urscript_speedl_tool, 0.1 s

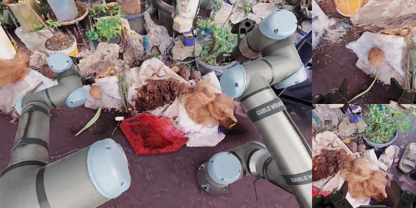R 308 535 568, -1 88 48, 100 -2 6, 88. L -391 719 589, -14 92 37, 93 -1 38, 87. Camera 942, -1 83 56, 100 1 0

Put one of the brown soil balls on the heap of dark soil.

speedl(in_tool([0.011, -0.018, 0.042, -0.05, 0.00, 0.09]), a=5) # right
rq_move(0) # right
speedl(in_tool([0.000, 0.000, 0.000, 0.00, 0.00, 0.00]), a=5) # left
rq_move(0) # left
